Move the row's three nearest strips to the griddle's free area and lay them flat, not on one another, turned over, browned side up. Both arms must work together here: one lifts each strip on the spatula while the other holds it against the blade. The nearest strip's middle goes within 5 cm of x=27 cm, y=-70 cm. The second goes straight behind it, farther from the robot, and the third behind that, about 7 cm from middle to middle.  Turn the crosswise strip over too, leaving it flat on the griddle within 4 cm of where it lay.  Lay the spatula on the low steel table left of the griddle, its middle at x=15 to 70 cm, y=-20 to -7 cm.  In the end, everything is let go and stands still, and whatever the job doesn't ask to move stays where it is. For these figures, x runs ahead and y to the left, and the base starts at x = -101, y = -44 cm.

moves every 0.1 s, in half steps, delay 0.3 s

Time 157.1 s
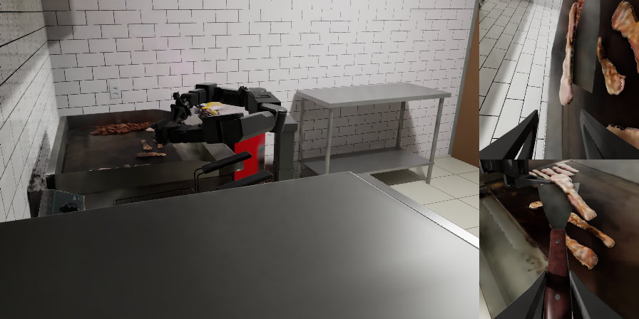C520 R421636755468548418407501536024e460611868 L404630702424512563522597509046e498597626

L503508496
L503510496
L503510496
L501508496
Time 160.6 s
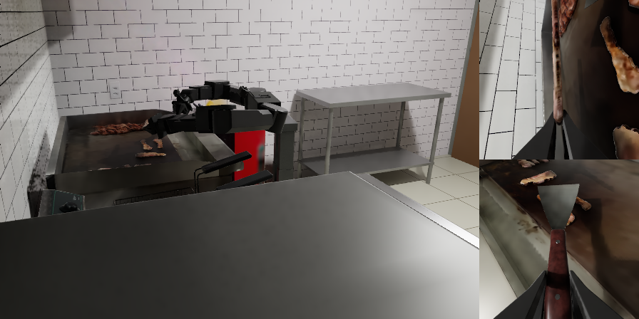C520 R420637783470555422408505539024e480610883 L396628706417526549530595500007e490590633

R486472557502506502490 L509474522492496497495
R486472553 L505474519492496499495
R494470558502500500490 L508486513491492491495
R487462577504506501490 L505474519489492490495
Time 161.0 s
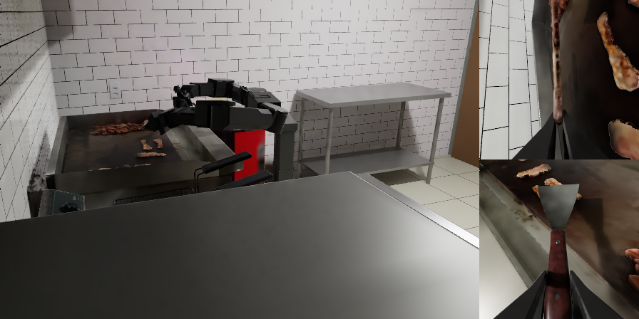C520 R419634794471558424408506540024e487608886 L396626706416535540537593497007e490587635

R484468556501508504490 L502476514493496495495
R488470545501506504490 L501480510492496497495
R496474540 L496486499493490495495
R492468543500504502490 L495478503492492497495
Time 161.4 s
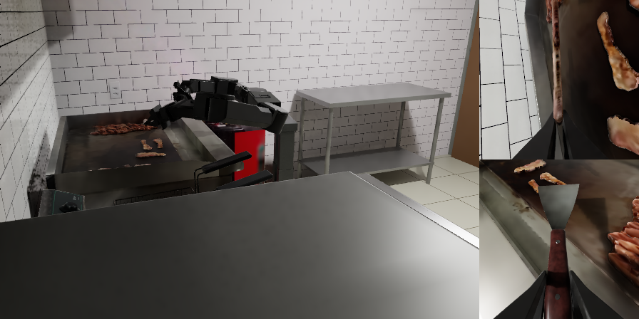C520 R419631805471560425409507540024e492608888 L397624709416543533544590494007e488582638

R492474541 L497482504494494497495
R494478529502502502490 L496484501496494499495
R495478523 L496488499496496499495
R495478518 L498488502496498497495
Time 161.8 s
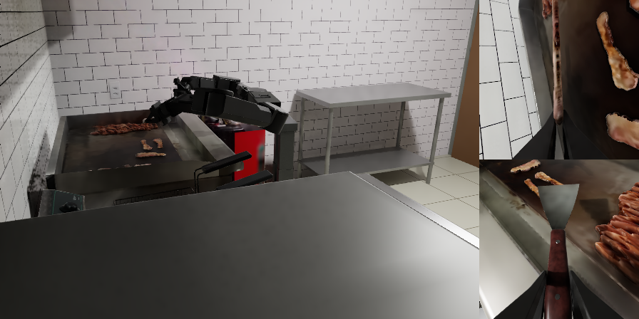C520 R418628813471561426409507541024e495607889 L397622710417548527548587493007e487578641

R496482514 L498488500
R497486508 L496482501494494497495
R498486502 L498482502491488495495
R500486500 L495474507489488494495
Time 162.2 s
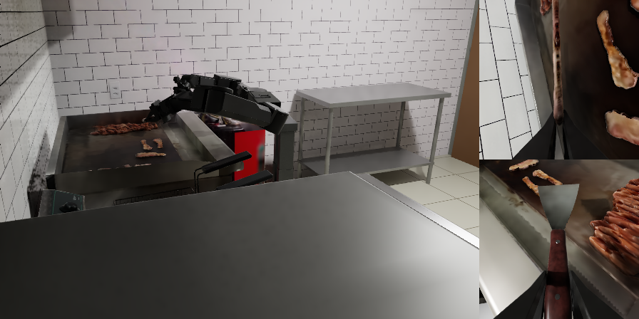C520 R418626817471562427409507542024e497607890 L397621710417551524551586493007e486576643

R500486500 L497480506491490493495
R500492500 L492484499494494499495
L495490495
L499496494
